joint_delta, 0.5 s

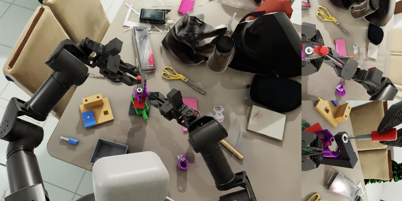R joints -19 -27 23 -118 -25 52 19, 536 -26 134, 60 66 -44, 74 -67 1, 4. L joints -70 33 -50 -86 21 42 -77, 537 22 268, -5 -76 -65, -100 7 0, 19. Camera 32 -48 1164, 42 2 -91, 7 -100 1

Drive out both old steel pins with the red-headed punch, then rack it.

R542468462442478512504496 L500500500500500500500481
